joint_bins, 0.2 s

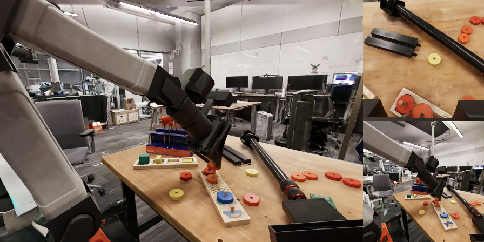R joints -4 73 46 -17 0 0, 333 -24 67, 72 -5 -69, -7 -100 0, 32. Camera -11 -314 276, 63 75 -21, 76 -64 -3

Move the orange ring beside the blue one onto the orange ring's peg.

128 128 127 129 128 128 0
